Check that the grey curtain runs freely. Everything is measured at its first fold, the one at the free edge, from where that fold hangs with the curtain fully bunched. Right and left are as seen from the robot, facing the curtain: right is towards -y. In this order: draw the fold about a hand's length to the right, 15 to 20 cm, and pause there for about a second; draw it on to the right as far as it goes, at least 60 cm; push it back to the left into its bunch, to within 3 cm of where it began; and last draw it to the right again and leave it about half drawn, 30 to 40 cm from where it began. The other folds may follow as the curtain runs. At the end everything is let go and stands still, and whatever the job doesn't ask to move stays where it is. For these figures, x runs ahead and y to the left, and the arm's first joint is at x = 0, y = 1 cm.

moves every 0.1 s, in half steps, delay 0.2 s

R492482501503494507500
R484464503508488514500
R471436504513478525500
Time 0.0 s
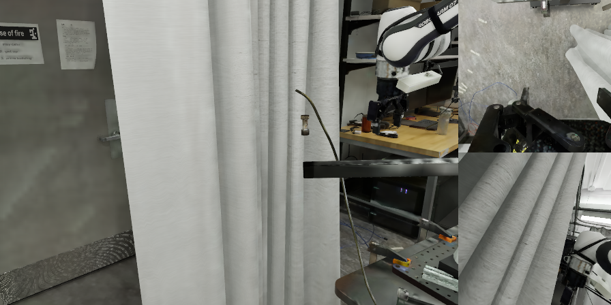C517 R619562506511599512412515454088e660460394

R460412504519470533500
R455396502522464539500
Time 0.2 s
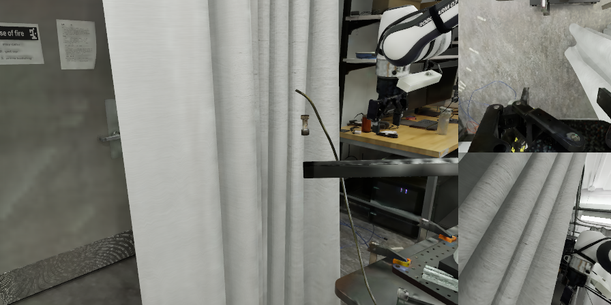C517 R618561506509599513413514452088e661461393

R454390501525462541500
R453390499526460543500
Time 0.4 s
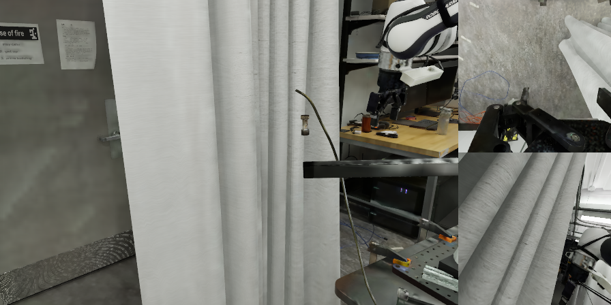C517 R616555507501599517416510447088e665463390

R453392497526460543500
R453394497525460541500
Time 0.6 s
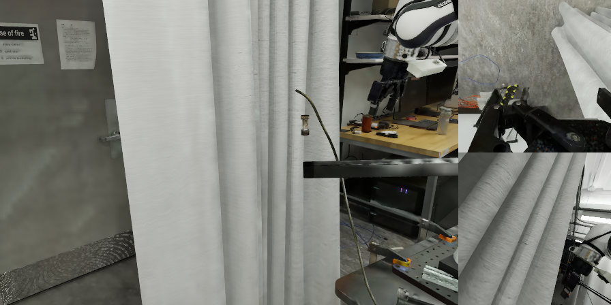C517 R612545508487596523421504439088e672467386

R451396498525460541500
R451396498525460541500
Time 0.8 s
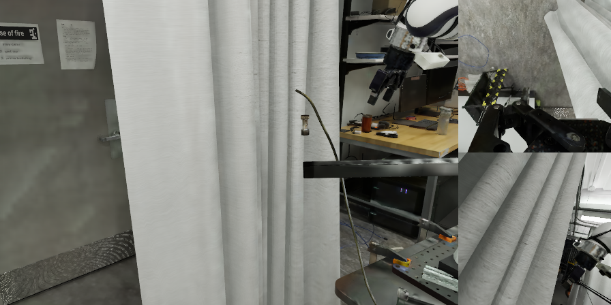C517 R609538508475593527427500432088e678470383

R452394500525460541500
R452392500525460541500
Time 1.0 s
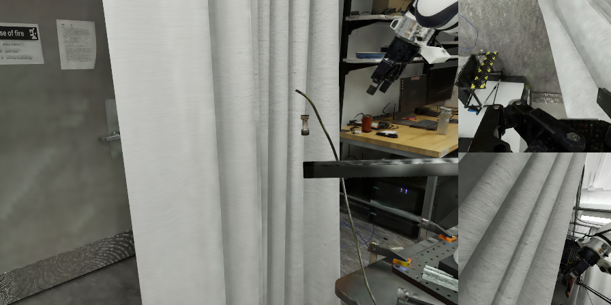C517 R605531508464588530434498425088e684474383

R452392500523460542500
R451392502523460542500
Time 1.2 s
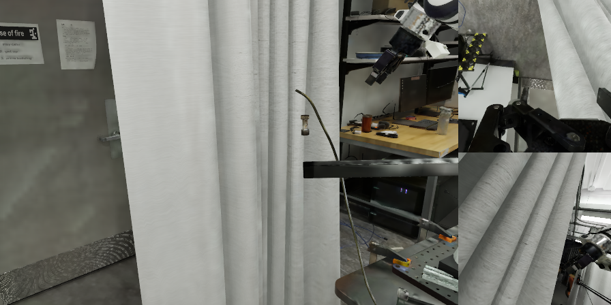C517 R602523509453583531441496419088e690477384

R451390502525462541500
R453390503525462541500
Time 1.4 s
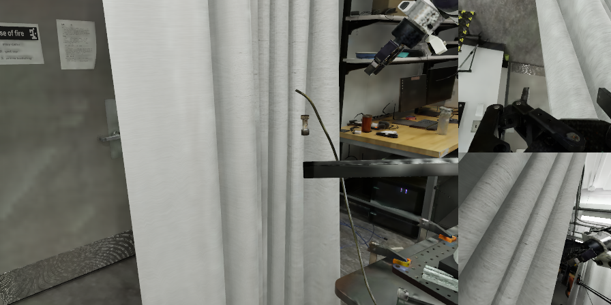C517 R599518509445577530447495415088e694479385

R452390501524462540500
R459400501523464536500
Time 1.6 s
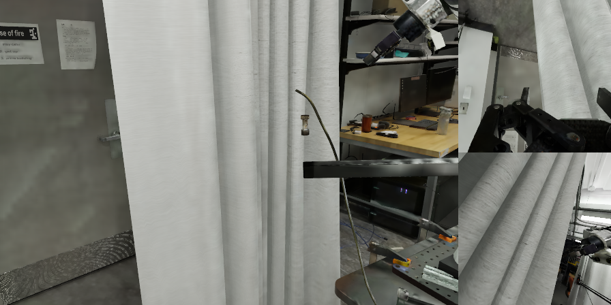C517 R596510509435570529455495411088e699481389

R463408501520466535500
R475436502515476524500
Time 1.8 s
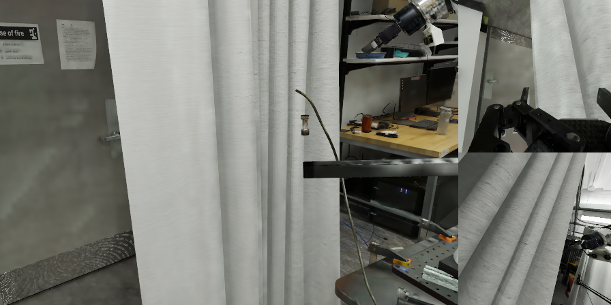C517 R593503509426562526464497407088e704483393

R486460502509486516500
R494478501506494508500
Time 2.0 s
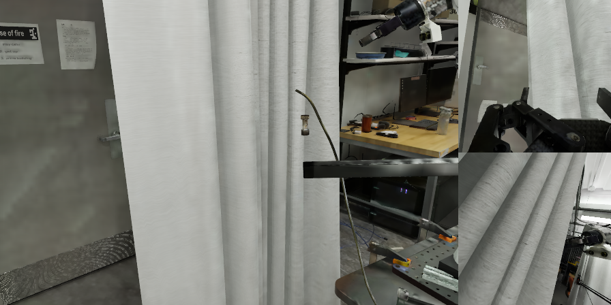C517 R590497509420555523471498404088e708485398

R498486501505496506500
R499488503504498505500
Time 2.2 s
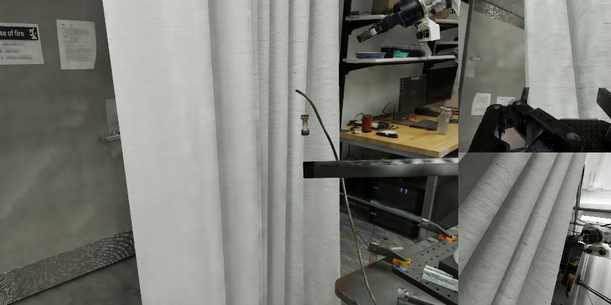C517 R589495509417552521475499403088e710486401

R499488503504498505500
R499492503
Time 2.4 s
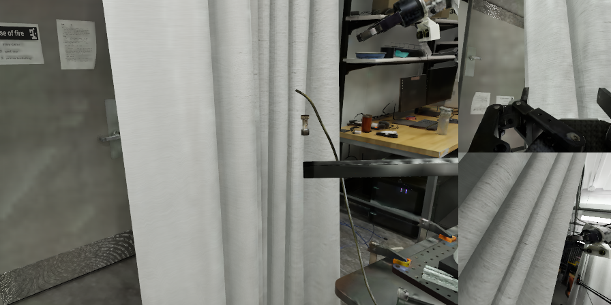C517 R589494509417552521475499403088e710487401

R500494500
hold
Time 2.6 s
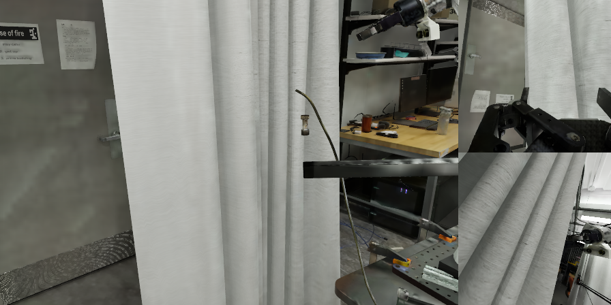C517 R589494509417551521475499403088e710487401

hold
hold
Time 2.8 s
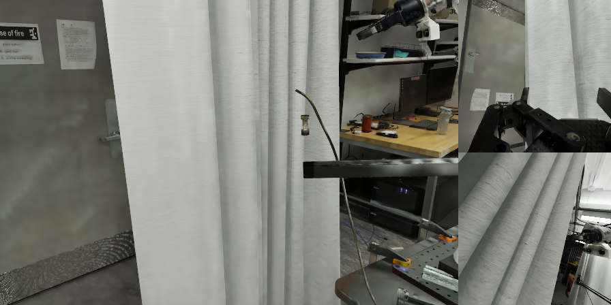C517 R589493510416550521476500403088e710487401

hold
hold
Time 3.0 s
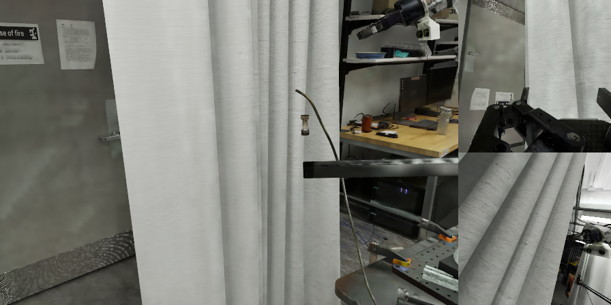C517 R589493509416550521476500403088e710487401

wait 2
R471500509500504500500
R441500515500506500500
R415504520499510498500
R402510522498512496500
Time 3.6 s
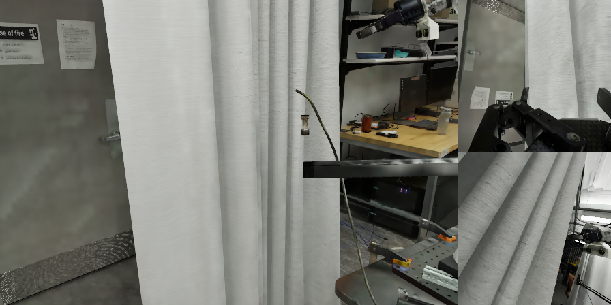C517 R587492510415548522475501403088e710486403

R411516522497512493500
R425516523495512494500
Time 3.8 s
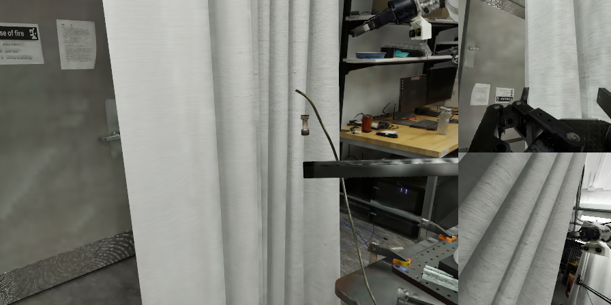C517 R582491511415547523475501403088e709484405

R441510524496512495500
R455504522496510495500
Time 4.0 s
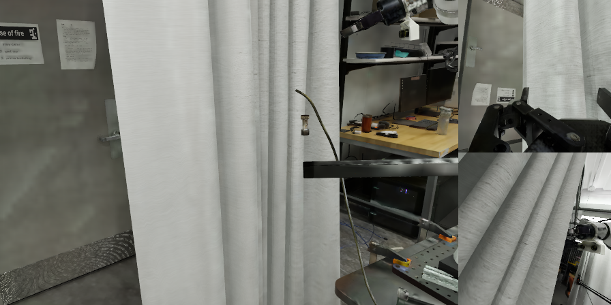C517 R575492512416548524473501404088e706480409

R468500516497508497495
R475498513497506497495
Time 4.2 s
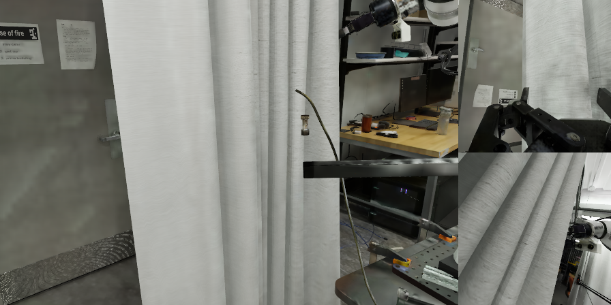C517 R570493513417548526471501404088e703477411

R485498515495510498479
R493498518495516498483
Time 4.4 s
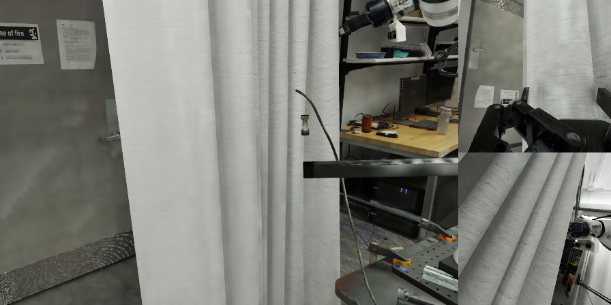C517 R569493514417549527470502405083e702475413

R498498521495520498464
R503502523497522497475
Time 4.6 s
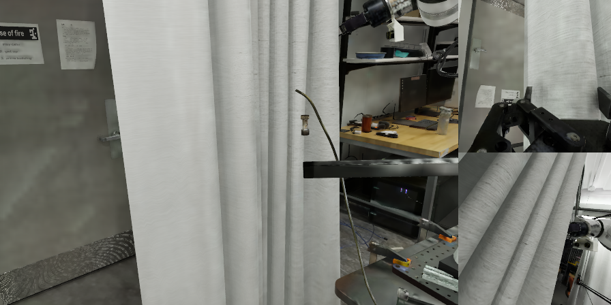C517 R568493515417549527469501405076e701475413

R506506524497522497478
R509508525498522496463
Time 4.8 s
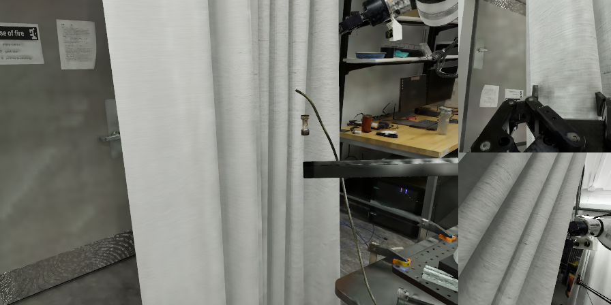C517 R568492516418548530466501406063e700474412

R511512524496522495474
R509514516496518495478
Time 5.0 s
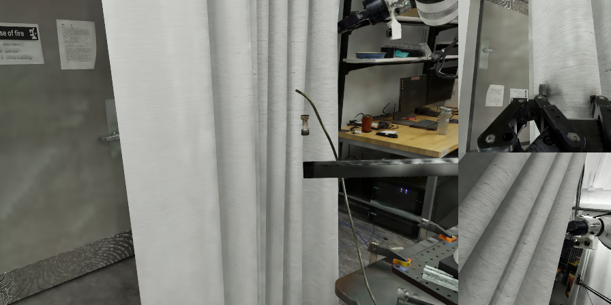C517 R569491518419548534462501408044e699473411

R507516510496514495462
R505516506497510497473
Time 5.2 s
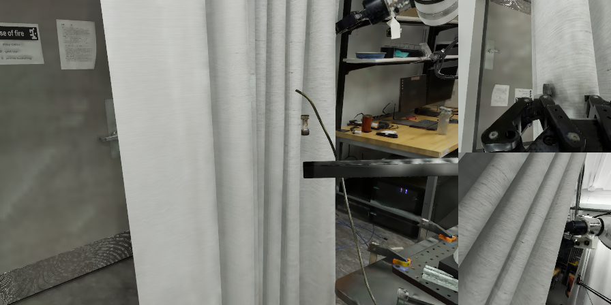C517 R569491519420548536459501409033e698472410

R504516505497508497481
R503514503497508497492
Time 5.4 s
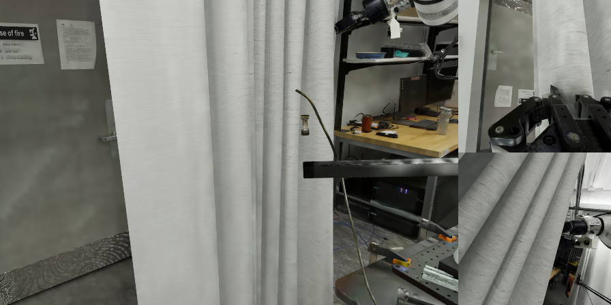C517 R569491519421548537458501409014e697471409

R498514495497504497495
R496514495497502497495
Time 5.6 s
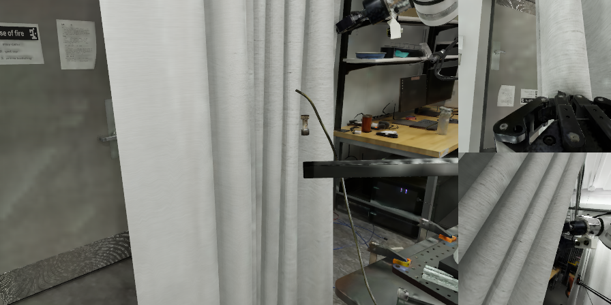C517 R570491521422548539456501410006e696471409

R497514497498502496495
R497514497
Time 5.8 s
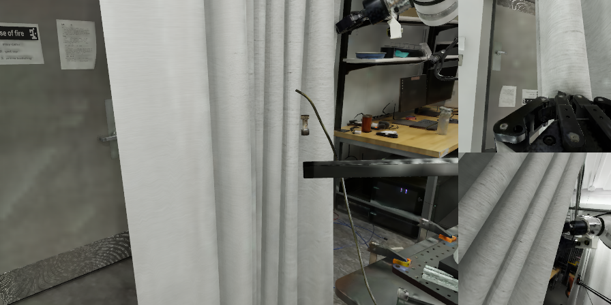C517 R570491520422548540455500411006e696471408

R497514497
R498514496
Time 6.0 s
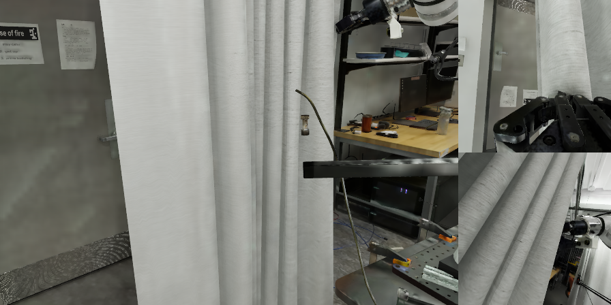C517 R570491520422549540454500411006e695471408

R499514498
R499514498
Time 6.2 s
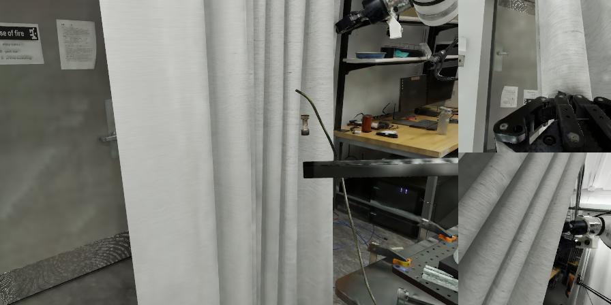C517 R570491520423549541454500411006e695471407

R499514498
R499514498
R499514498
R499514498
R499514498
R499514498
R499514498
R499514498
R499514498
R499514498
R499514498
R499514498
R528508505498502496495
R557502514498506496495
R571500517498510496495
R586500532498512496495
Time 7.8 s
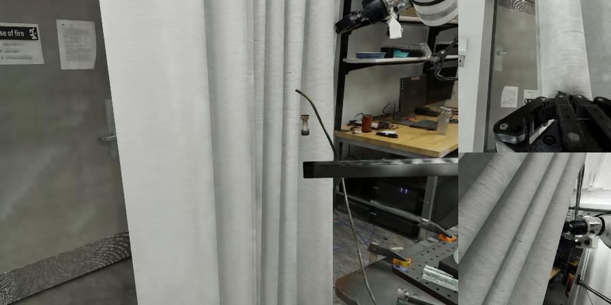C517 R570491521423549541453500412006e695471407

R592500540499514498495
R594500548499514498495
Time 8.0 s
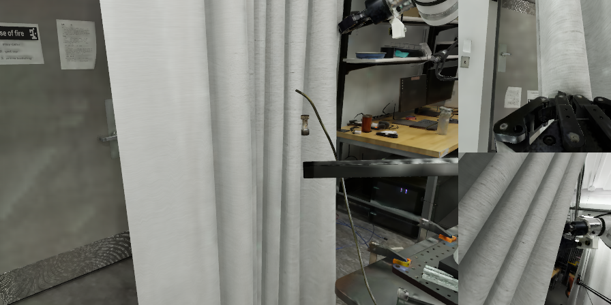C517 R574491522424549543451500413006e695471405

R594500554499514498495
R594500559499514498495
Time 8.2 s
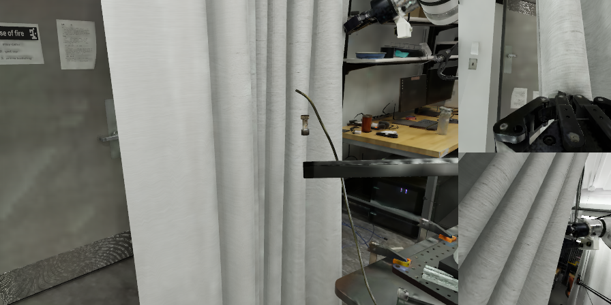C517 R579491525426549546447500415006e695472403

R593500562499514498495
R589500561499514498495
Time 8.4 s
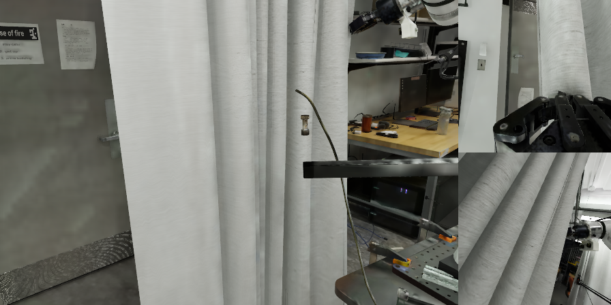C517 R584491529428549549444500417006e695472401

R580500556499512498495
R571500552500510496495
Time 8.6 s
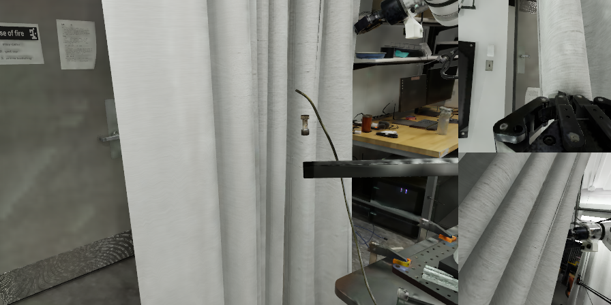C517 R590491532430549552440499420006e695472400

R553500540500506496495
R548500538500506496495
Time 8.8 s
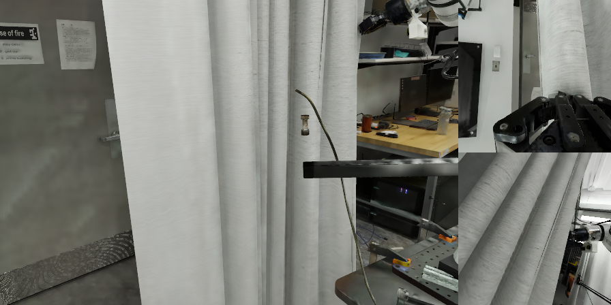C517 R594491535431549554438499422006e695472400

R544500535500504496495
R544500535500504496495
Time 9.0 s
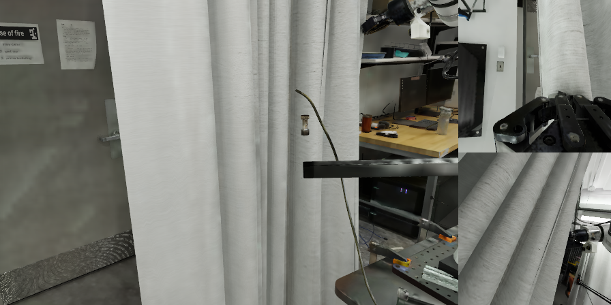C517 R597491537432549555436499423006e694472400

R544498535500504496495
R543498533500504496495
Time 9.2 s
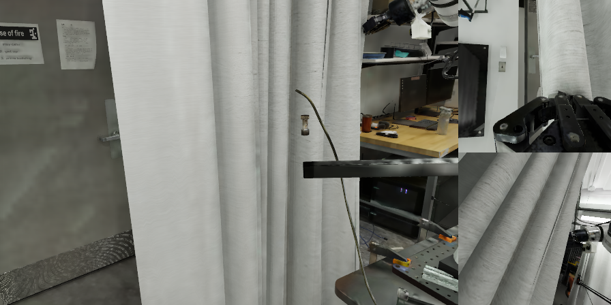C517 R598491538433549556435498424006e694472400

R541498532502504495495
R541498532502504495495
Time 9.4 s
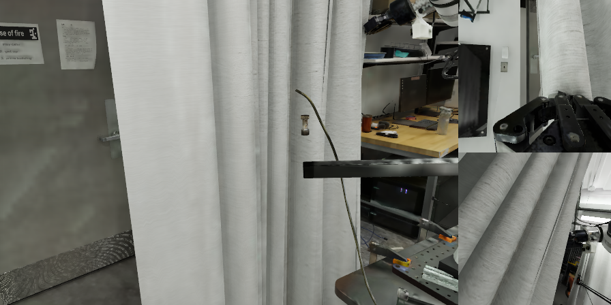C517 R600491540434549557434498425006e694472400

R540498530502502495495
R536498528
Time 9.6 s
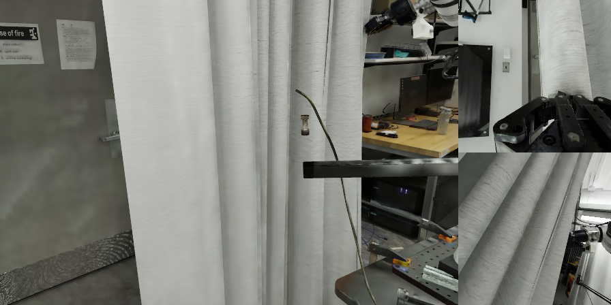C517 R601492541434549557434498425006e693472400

R530498524
R527498521
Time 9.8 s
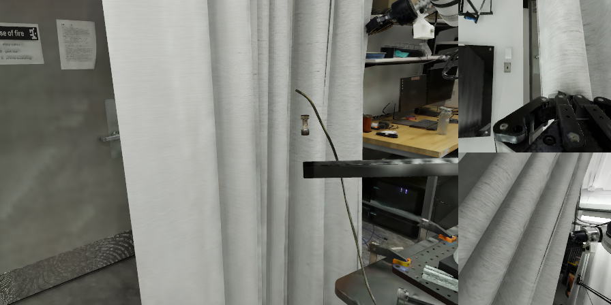C517 R602492542435549558433498426006e693471400

R526498519
R523498516
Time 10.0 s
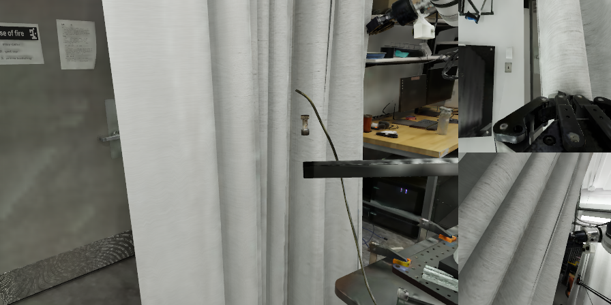C517 R603492542435549558433498426006e693471400

R516498511
R506498504
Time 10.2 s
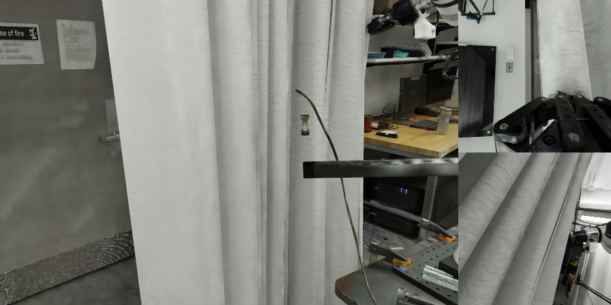C517 R605492544435549558433499426006e693471401

hold
hold
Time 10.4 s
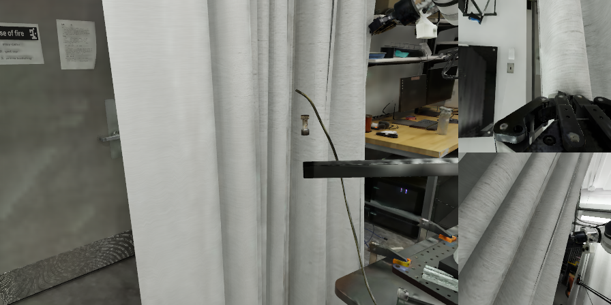C517 R606492544436550558433500426006e693471401

hold
hold
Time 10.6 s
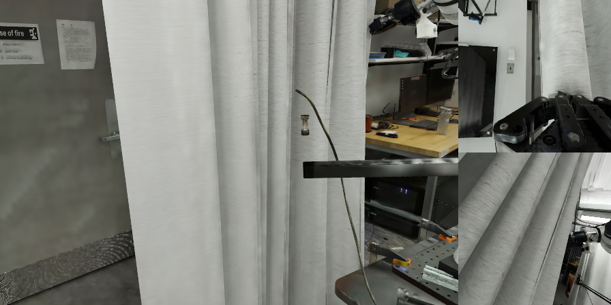C517 R606492545436550558433500426006e693471401

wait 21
R521498517499506503495
R544498535499510503495
R566498554499516503495
R586498571501520502495
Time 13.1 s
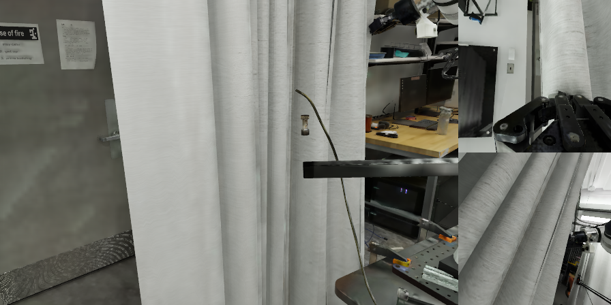C517 R606492544436550558433501426006e693471401

R596498584500524500495
R599498590502524499495
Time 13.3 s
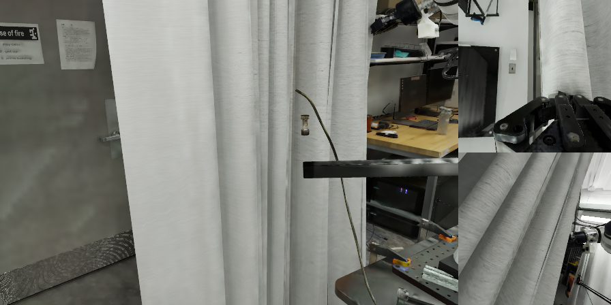C517 R610492547437550560431499428006e693471401

R599498594501526497495
R597498595501526497495
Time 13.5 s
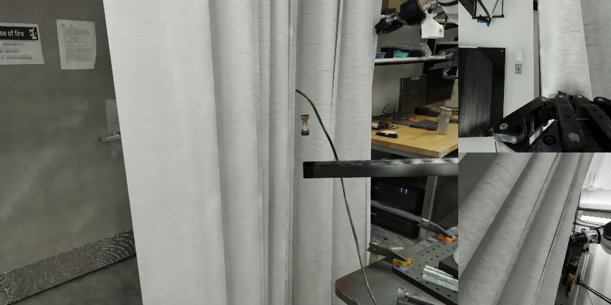C517 R614492550439550561429499430006e692470401

R598498597501526497495
R598498597501526497495
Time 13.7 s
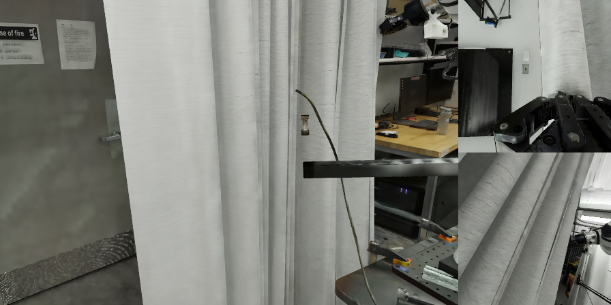C517 R620492554442550564426499433006e691469402

R598498597501524497495
R595498596503524497495
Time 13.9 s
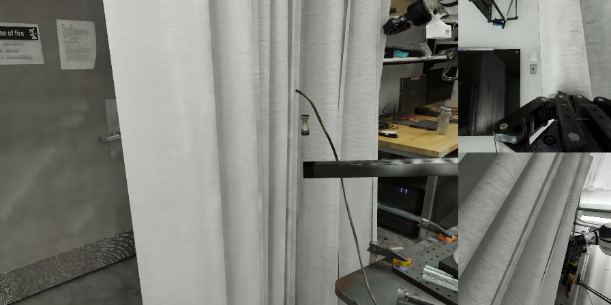C517 R625492559445550567423499437006e690468404

R592498595503524497495
R591498595503524497495
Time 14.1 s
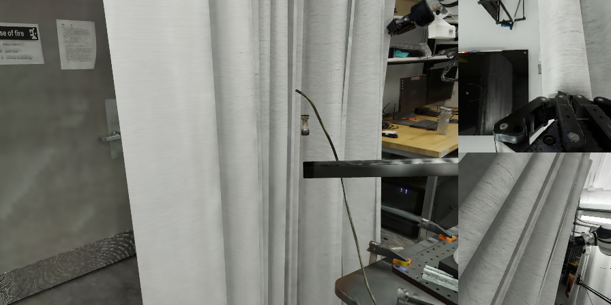C517 R633492565449550570419498442006e689467407

R589498596503524497495
R590498598501524497495
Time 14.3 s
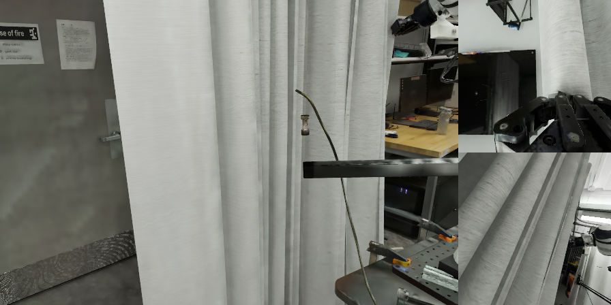C517 R637492568451550572417498444006e688466408

R591498597501524497495
R591498597501524497495
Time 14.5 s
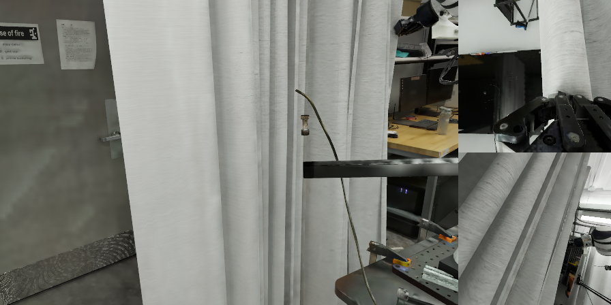C517 R642492573454550574414498448006e687465411

R591498595503524497495
R590498594503524497495
